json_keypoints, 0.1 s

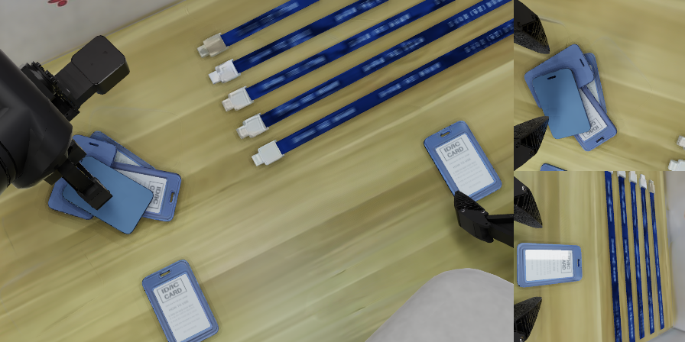R 233 -316 53, 66 4 -75, 1 -100 -5, 87. L 473 162 57, -9 -5 -100, -95 -30 10, 81. Camera 192 41 1020, 18 -9 -98, -44 -90 0
{"right": {"points": [154.6, -321.2, 143.6, 232.9, -262.7, 55.7, 233.5, -369.7, 50.4]}, "left": {"points": [483.7, 167.1, 176.4, 425.3, 146.7, 61.8, 521.7, 176.6, 52.2]}}

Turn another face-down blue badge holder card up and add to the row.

{"right": {"points": [154.9, -322.4, 172.5, 233.6, -263.9, 84.7, 234.2, -372.2, 79.9]}, "left": {"points": [478.7, 164.3, 180.6, 419.3, 152.9, 65.0, 520.3, 167.8, 57.0]}}
